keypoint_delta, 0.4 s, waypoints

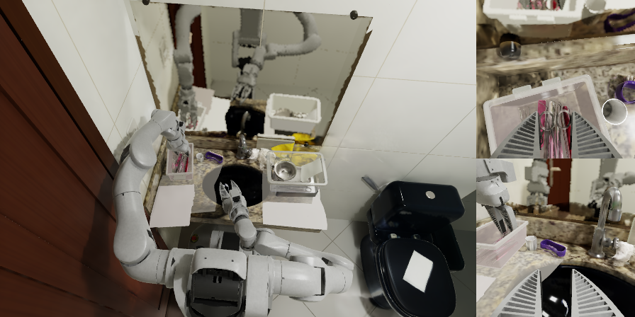R -25 1202 660, -27 37 89, 96 -1 29, 41. L -260 1249 866, 2 97 24, 98 3 -17, 45. Camera 1303, 2 83 56, 100 -2 0

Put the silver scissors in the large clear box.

R500500500504500501495500499 L521428492498500487524504495
